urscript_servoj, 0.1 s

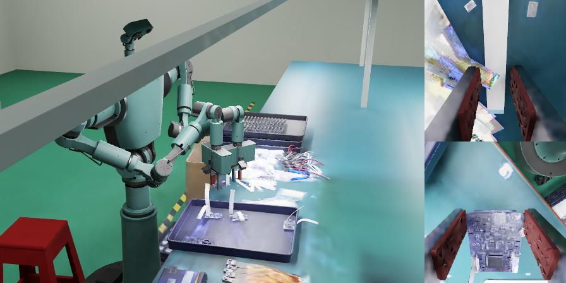R joints 152 -111 34 73 46 -119 24, 377 -74 62, 1 0 -100, -76 65 -1, 40. L joints -108 -131 124 -86 25 123 6, 401 108 14, 0 0 -100, -63 -78 0, 20. Camera 942 -1678 852, -32 88 -34, 94 34 0
servoj([2.6526, -1.9290, 0.5949, 1.2763, 0.8073, -2.0711, 0.4177]) # right
rq_move(135) # right
servoj([-1.8801, -2.2913, 2.1573, -1.4980, 0.4404, 2.1541, 0.0977]) # left
rq_move(197) # left

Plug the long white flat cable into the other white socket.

servoj([2.6540, -1.9349, 0.5952, 1.2782, 0.8081, -2.0726, 0.4215]) # right
rq_move(255) # right
servoj([-1.8774, -2.2888, 2.1551, -1.4946, 0.4392, 2.1468, 0.0968]) # left
